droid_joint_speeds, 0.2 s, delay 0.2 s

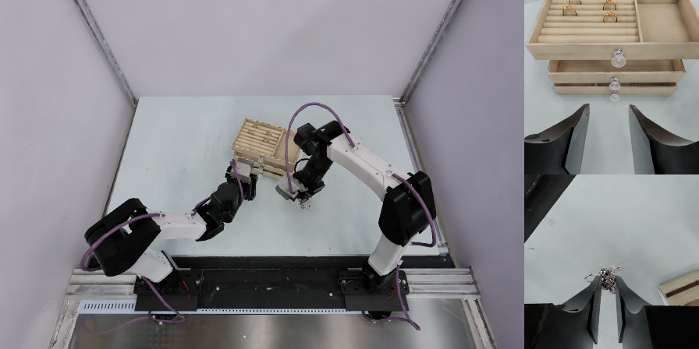R joints 33 99 85 -82 -32 -102, 214 -91 147, -36 39 -85, 73 69 1, 14. L joints -49 84 25 46 -28 -5, 307 65 126, 92 -35 -18, -36 -93 -1, 40. Camera -181 14 952, 51 1 -86, 0 -100 -1

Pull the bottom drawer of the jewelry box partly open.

[0.00, 0.00, 0.00, 0.00, 0.00, 0.00, 1.00, 0.00, 0.00, -0.01, 0.04, -0.01, 0.01, 0.54]
